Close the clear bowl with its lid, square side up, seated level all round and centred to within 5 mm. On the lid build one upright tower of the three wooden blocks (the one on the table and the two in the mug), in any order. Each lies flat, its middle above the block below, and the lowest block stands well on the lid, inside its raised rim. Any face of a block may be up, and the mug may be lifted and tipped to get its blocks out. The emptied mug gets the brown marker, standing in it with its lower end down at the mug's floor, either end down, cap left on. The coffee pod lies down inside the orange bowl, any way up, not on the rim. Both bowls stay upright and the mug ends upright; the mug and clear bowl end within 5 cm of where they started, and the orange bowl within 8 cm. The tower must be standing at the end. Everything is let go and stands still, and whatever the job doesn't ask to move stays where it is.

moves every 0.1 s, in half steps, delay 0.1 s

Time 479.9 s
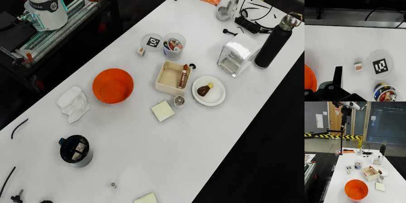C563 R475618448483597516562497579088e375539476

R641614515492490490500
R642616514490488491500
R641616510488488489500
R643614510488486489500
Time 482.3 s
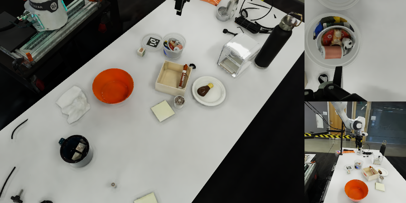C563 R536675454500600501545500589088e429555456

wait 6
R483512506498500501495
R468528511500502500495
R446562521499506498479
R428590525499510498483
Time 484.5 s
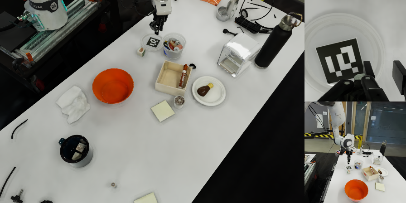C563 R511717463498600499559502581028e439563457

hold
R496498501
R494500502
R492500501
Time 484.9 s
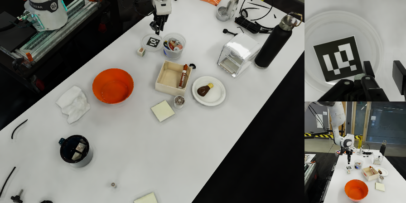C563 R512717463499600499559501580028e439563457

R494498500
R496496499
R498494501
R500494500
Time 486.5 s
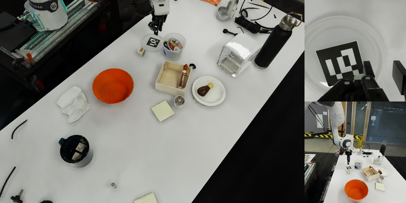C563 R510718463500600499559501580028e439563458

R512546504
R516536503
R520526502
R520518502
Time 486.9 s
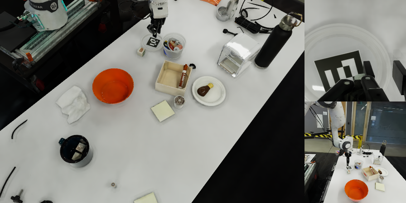C563 R508723463499600499559502580028e442565458

R520514502
R515514501
R511512501
R504508501502500499473
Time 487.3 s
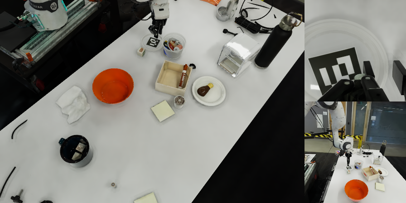C563 R511724463500600499560501580028e443567458

R503504501502500499473
R498504501503500501475
R494506502501500502486
R494506500501500502489
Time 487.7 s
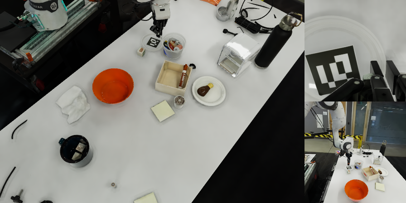C563 R512724463501600499560500580011e443567458

R494506500501500502489
R494506500501500502489
R494506500
R494506500
R494506500
R494506500
R494506500
R494506500
R494506500
R494506500
R494506500
R494506500
R494506500
R494506500
R494506500
R494506500
R494506500
R494506500
R494506500
R489486506
R484466510
R481430513
R477396519
R482358510
R489332498
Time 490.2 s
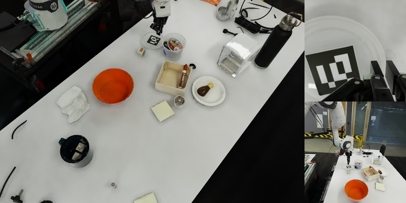C563 R512720465501600499560500580011e441564458

R516338473
R541354452
R568400434
R595438427
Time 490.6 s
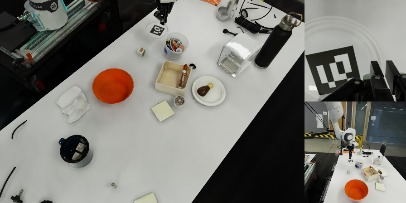C563 R518700461501600498561501579011e432556458

R601484431503496503490
R602518439506496504490
R579536458506496504490
R557542474506496504490
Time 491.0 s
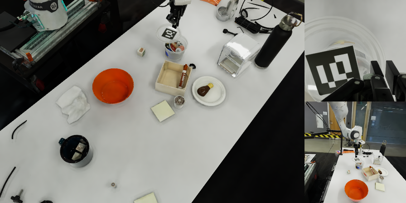C563 R531697450502600498561501579011e435560455

R533524491504496505490
R519502500503494503490
R511482501503494501490
R505474502
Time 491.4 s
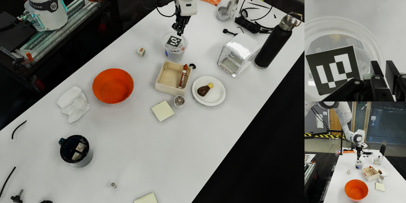C563 R536704448501600499561500579011e442567452

R501478504
R499478504
R499480504
R498482505
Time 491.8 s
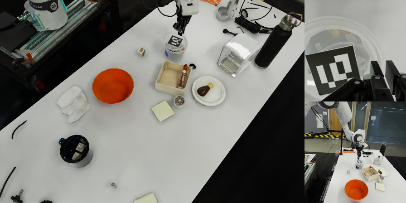C563 R537703447501600499560500580011e442567452

R496484506
R495488504
R495492504
R494498502
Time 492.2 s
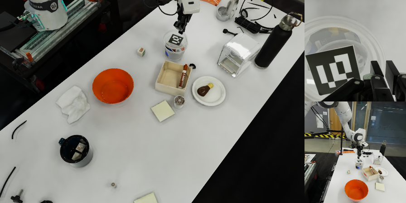C563 R537701448500600500559500581011e441566452

R494502502
R494504500
R494502500
hold
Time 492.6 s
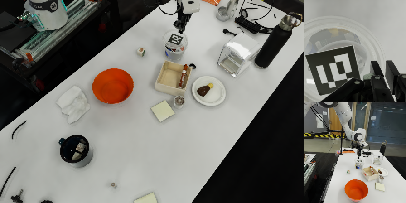C563 R537701448500600500559500581011e441566452

hold
hold
hold
hold
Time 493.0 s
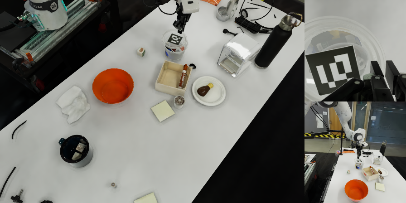C563 R536701448500600500559500581011e441566452

hold
R504502499
R504502499
R504510501
R503520501
R503526501
R504530501
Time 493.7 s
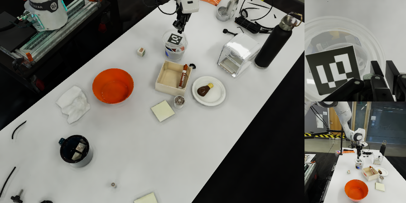C563 R536701448500600500559500581011e441566452

R506532498
R508532497
R509528497
R509522495
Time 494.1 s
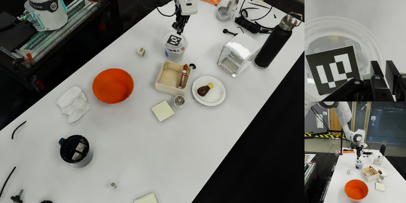C563 R535704449500600501559499581011e442567452

R509516497
R509516497
R509516497
R509516497
R509516497
R509516497
R509516497
R508514497
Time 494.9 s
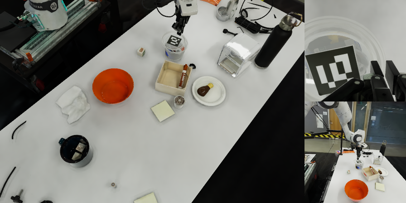C563 R536704449500600500559499581011e442567452

R506514498
R506514498
R506514498
R506514498
R506514498
R504514499
R504514499
R504514499
R504514499
R504514499498500501540
R504514499498500501540
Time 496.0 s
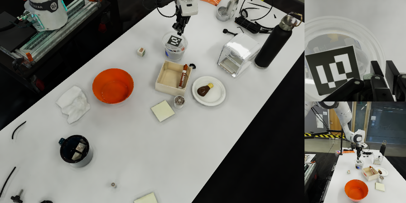C563 R536704448501600500559499581011e442567452

R504514499498502501540
R499514496499502503540
R498510494499502503540
R495508493499500503539
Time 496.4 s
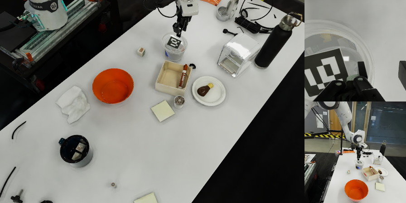C563 R537705449501600500559499580046e443568452

R493506492499500503529
R497498497499500503520
R500492500498500501510
R503488501
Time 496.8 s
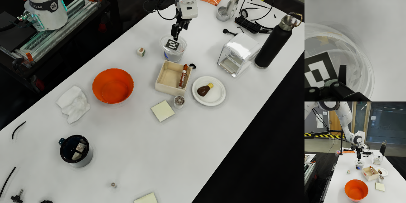C563 R536708448500600500559500580080e444569452

R503486503
R501486504
R499488504
R497488503
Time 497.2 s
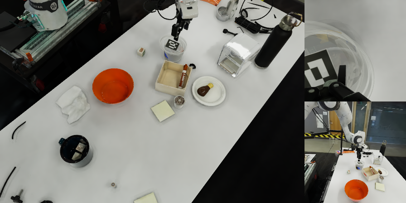C563 R537708448500600499559500580080e444569452

R497490503
R494492502
R496502501
R496510501
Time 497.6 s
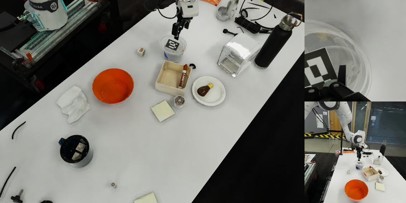C563 R537706448500600499559501580080e444569452

R497520503
R497526503
R497530503
R499532503
